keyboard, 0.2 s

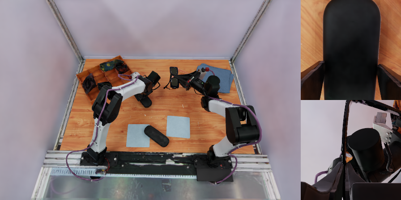R 134 708 552, -73 -3 68, -7 100 -2, 3. L -68 911 564, -32 81 49, 79 -6 61, 59. Camera 957, -1 87 50, 100 1 0

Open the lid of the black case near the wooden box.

R> x3 L> a7 r4 s4 k2 e6 j3 x6
